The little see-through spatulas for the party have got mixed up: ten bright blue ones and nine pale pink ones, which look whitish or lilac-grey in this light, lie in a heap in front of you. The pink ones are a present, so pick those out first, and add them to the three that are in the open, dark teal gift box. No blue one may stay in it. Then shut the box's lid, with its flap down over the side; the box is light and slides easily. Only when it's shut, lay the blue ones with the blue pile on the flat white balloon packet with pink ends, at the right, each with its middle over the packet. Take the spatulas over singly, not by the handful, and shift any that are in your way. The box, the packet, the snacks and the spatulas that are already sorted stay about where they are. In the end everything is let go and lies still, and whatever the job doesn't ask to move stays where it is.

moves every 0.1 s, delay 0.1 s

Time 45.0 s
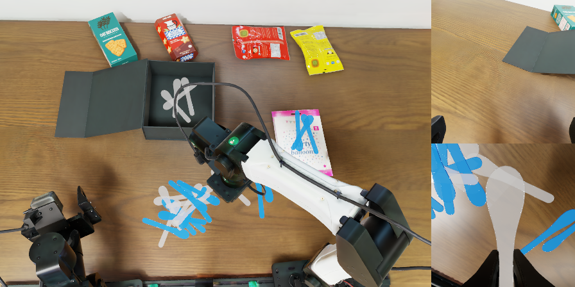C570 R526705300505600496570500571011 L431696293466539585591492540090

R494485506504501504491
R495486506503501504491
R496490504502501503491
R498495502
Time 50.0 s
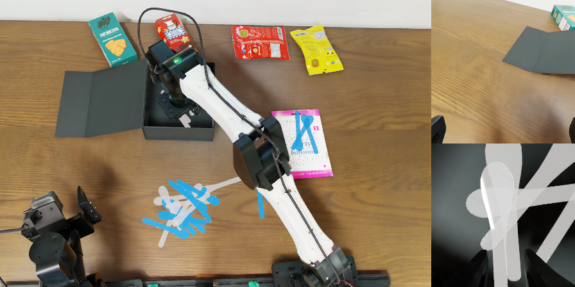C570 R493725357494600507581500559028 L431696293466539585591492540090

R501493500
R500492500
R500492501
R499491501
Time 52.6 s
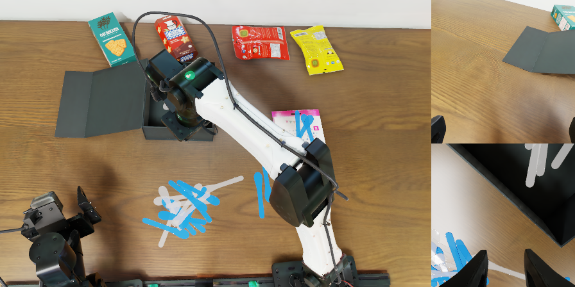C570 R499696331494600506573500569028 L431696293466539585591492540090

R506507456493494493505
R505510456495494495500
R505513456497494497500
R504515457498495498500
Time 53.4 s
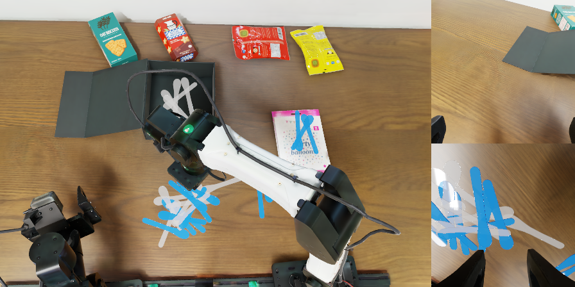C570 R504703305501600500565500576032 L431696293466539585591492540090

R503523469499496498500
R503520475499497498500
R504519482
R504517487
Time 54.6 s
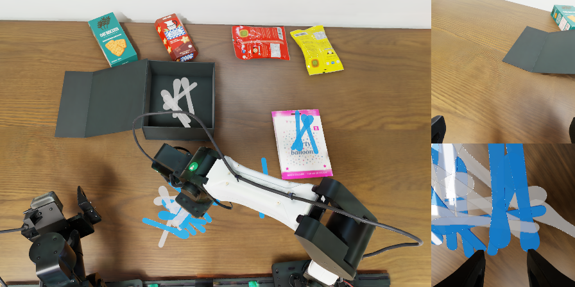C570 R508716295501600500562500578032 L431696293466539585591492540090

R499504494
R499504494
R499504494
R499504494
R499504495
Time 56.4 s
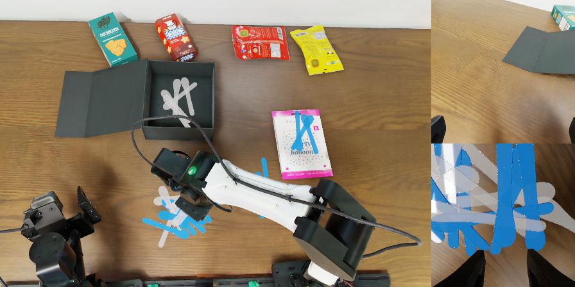C570 R508717293502600499561500579032 L431696293466539585591492540090

hold
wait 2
R498509501
R497518501
R500525500
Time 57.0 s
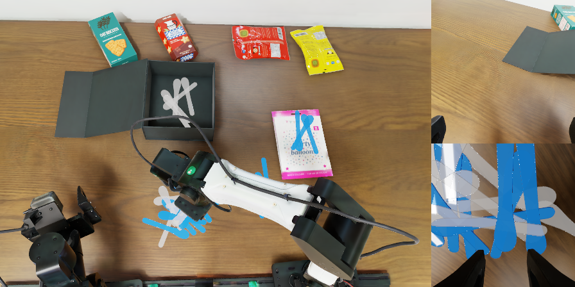C570 R507718294501600500561500579032 L431696293466539585591492540090

R505528497
R505522497
R505516497
R505511497
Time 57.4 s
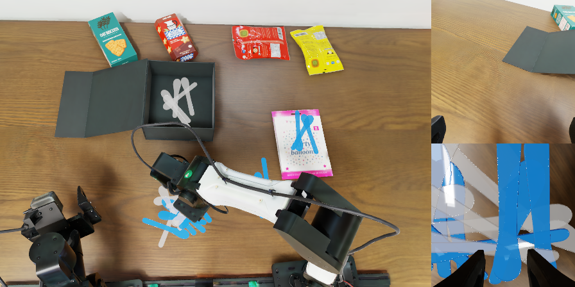C570 R506725294501600500561500579032 L431696293466539585591492540090

R505511497
R506511497
R505511497
R506511497
R506511497
R506511497499500499468
R505511497499500498468
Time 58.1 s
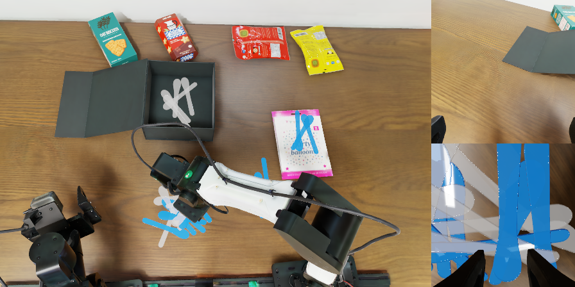C570 R506725294500600500561500579026 L431696293466539585591492540090

R508512497498500497482
R508512497498500497482
R506500498498500497482
R505489499498501497490
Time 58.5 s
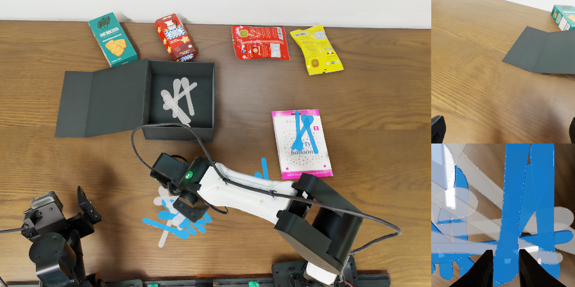C570 R506725294499600500561500579020 L431696293466539585591492540090

R503477500
R498465503
R490455507503500504490
R489449508504500506490
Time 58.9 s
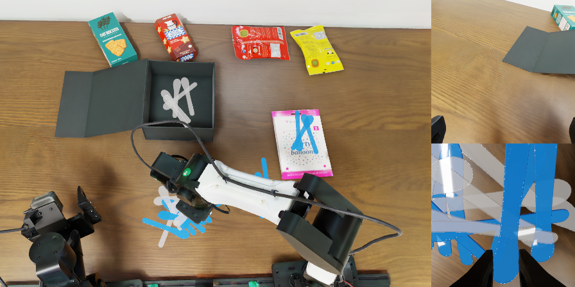C570 R509721292507600496561499579020 L431696293466539585591492540090

R489458508504500507490
R489471508504500507490
R493482506503500505490
R495485505502500504490
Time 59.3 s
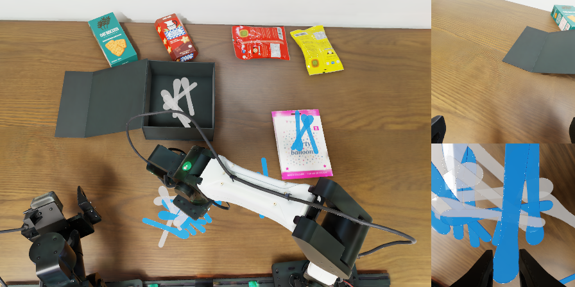C570 R508713293505600497561499579020 L431696293466539585591492540090

R495485505503501504490
R494485505503501505490
R495487505502501504490
R497490504502500503490
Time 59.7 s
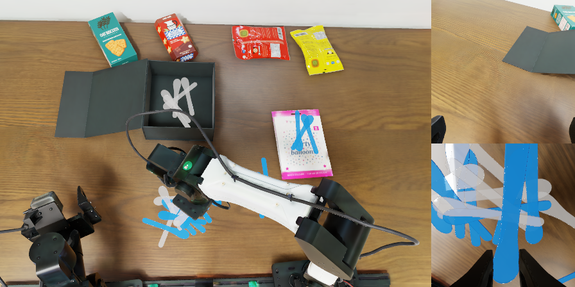C570 R507711293503600498561500579019 L431696293466539585591492540090

R499496502
hold
hold
hold
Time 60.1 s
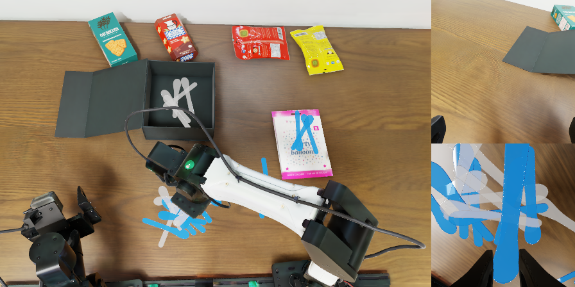C570 R506710294501600499561500579019 L431696293466539585591492540090

R514503503500505500490
R527505506500509500490
R541508507499513499490
R545511507498514498490
R545513506498515498490
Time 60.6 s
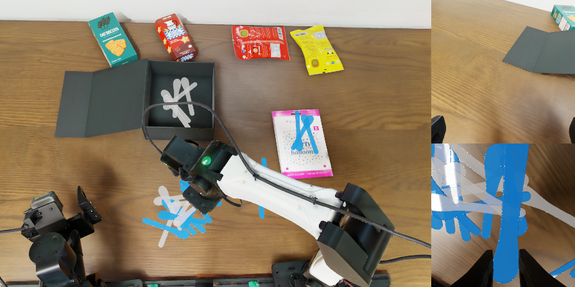C570 R514709296499600500567500574019 L431696293466539585591492540090

R544514505498515498490
R545514504498514498490
R545514504498514498490
R544513504498514498490
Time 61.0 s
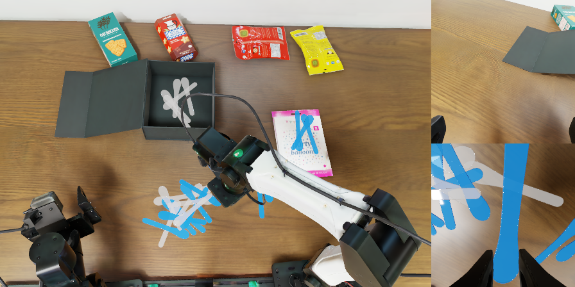C570 R527711300499600500579500562019 L431696293466539585591492540090

R544513504498514498490
R544515504498513498490
R544516503497513498490
R530514499497508498490
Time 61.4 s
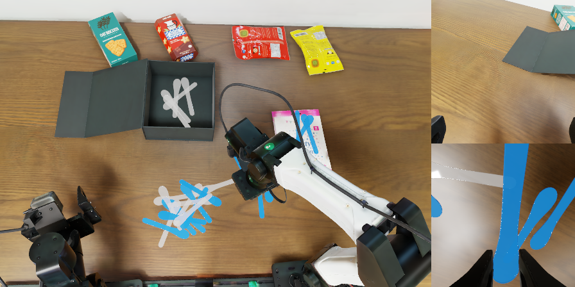C570 R540712303499600501588500547019 L431696293466539585591492540090

R525517497497507498490
R523520497497506498490
R525522497497508498490
R518518495497505498490
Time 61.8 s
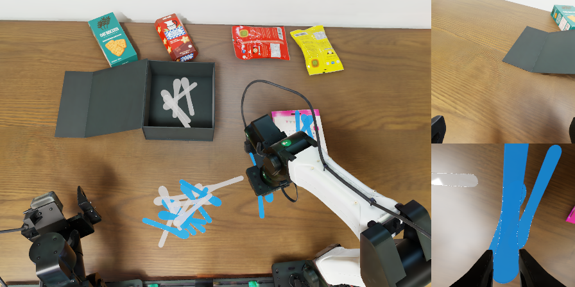C570 R547715305499600501593501538019 L431696293466539585591492540090

R513519493496503498490
R510520492496502498490
R510522491496502498490
R510522490495502497490
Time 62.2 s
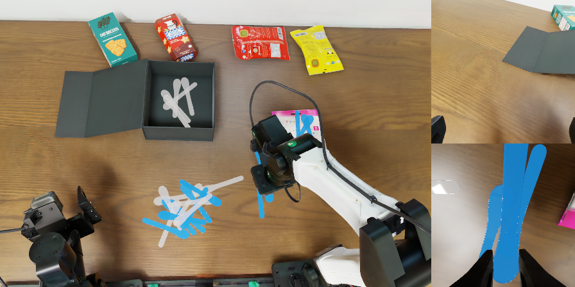C570 R550718306498600503594501534019 L431696293466539585591492540090

R510522490494503497490
R510522490494503497490
R510521489494503497490
R509520488494502497490
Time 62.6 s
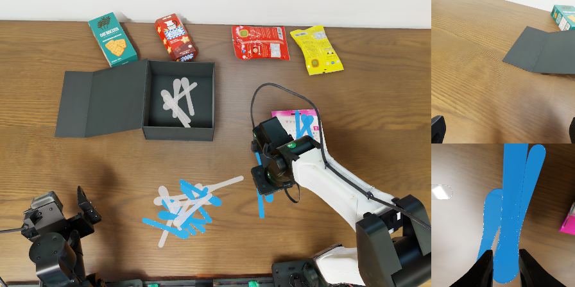C570 R550721307498600503595501533019 L431696293466539585591492540090

R509519489494502497490
R508517489494502497514
R508516488495502497514
R508515488495501497511
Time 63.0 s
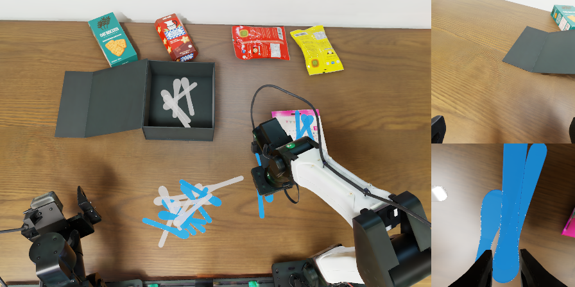C570 R550722307498600503595501532026 L431696293466539585591492540090

R508514488495501497500
R508513489495501497500
R508513489495501497500
R506510492496501498500
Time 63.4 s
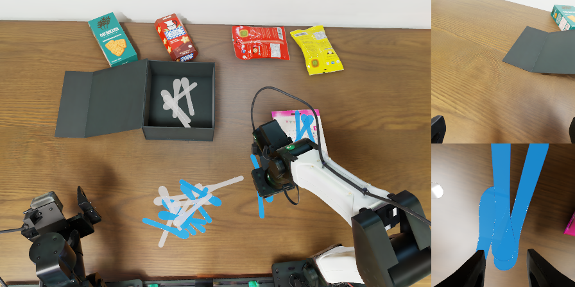C570 R551724305499600501595501532032 L431696293466539585591492540090

R504506496
R502503499
R502501499
hold
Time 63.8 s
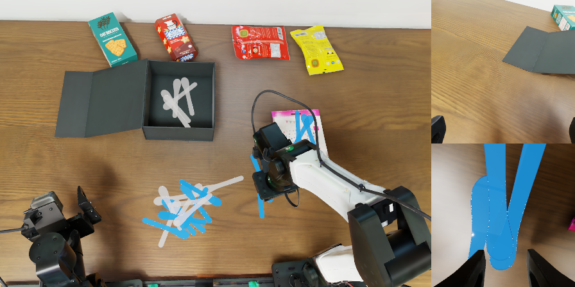C570 R552726304500600499595500531032 L431696293466539585591492540090

hold
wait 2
R500484500500492500500
R500467500500484500500
R493455505502477501500
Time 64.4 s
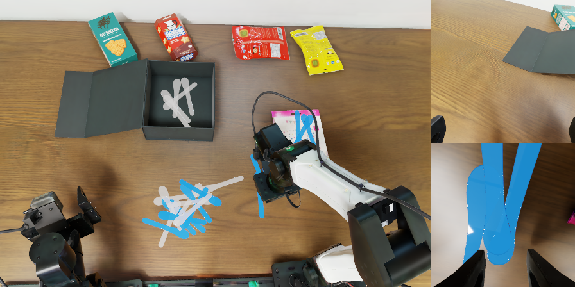C570 R554725301502600494594500534032 L431696293466539585591492540090

R484448517507473505500
R480458515507470505500
R477468510506469504500
R475476507505468504500
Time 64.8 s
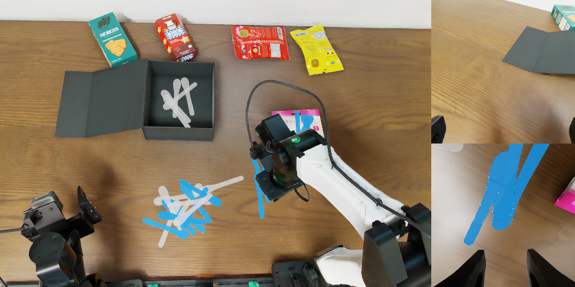C570 R552714302503600494584501554032 L431696293466539585591492540090

R475479506505469503500
R473482505504469503500
R471485503504469503500
R469488503503469503495
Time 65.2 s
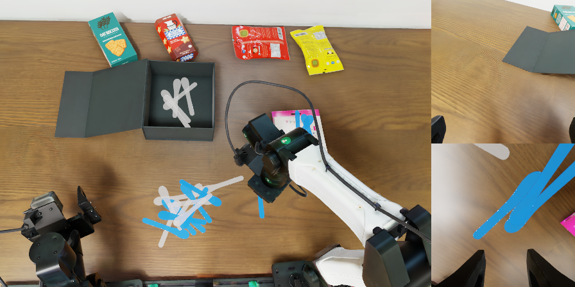C570 R546710302502600496565501576032 L431696293466539585591492540090

R469491501502469502495
R468492501501469502500
R468492501502470502500
R468492500502470503500
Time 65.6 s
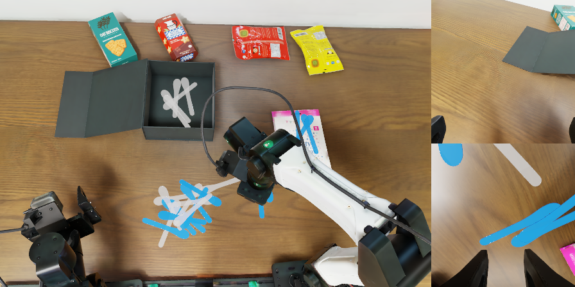C570 R539710301503600497540502591028 L431696293466539585591492540090

R468492500502470503500
R467492500501470503500
R466492500501469503500
R465492500501469503500
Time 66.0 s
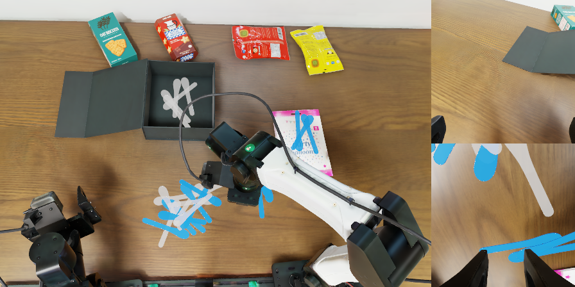C570 R531710299503600497514502599028 L431696293466539585591492540090

R465492499501469503500
R466492498501469503500
R466492497501469503500
R467493497501469503500
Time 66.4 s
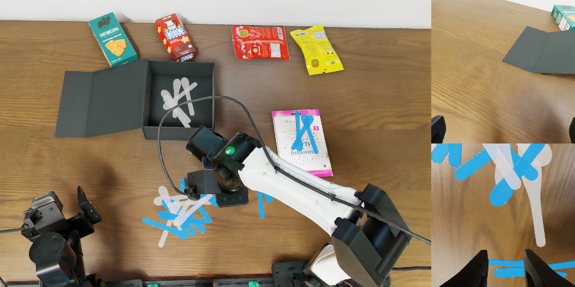C570 R523710299503600498485503599028 L431696293466539585591492540090

R468493497501469503500
R471493497500469502495
R473493497500469502495
R471497497500471503500
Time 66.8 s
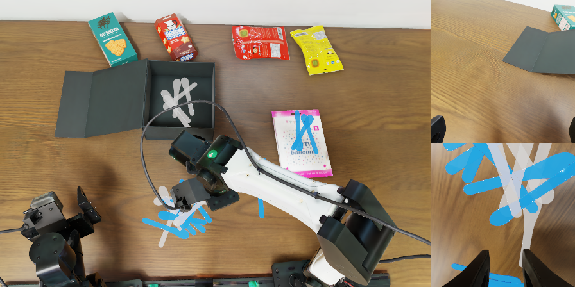C570 R516710298503600498458503591024 L431696293466539585591492540090

R470500496501473503500
R475499497501480503500
R483501497501487503500
R489503498501492503500
